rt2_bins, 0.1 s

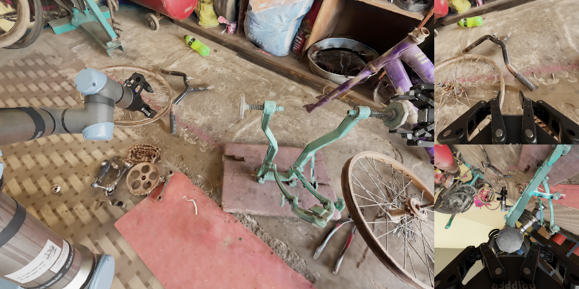R 591 -275 405, -26 97 0, -80 -21 -56, 76. L 628 470 139, 52 -5 -85, -38 -90 -19, 46. Camera 152 4 751, 54 19 -82, 33 -94 -1

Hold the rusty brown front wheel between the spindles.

0 128 128 128 128 128 128 34 129 129 126 129 129 129 121
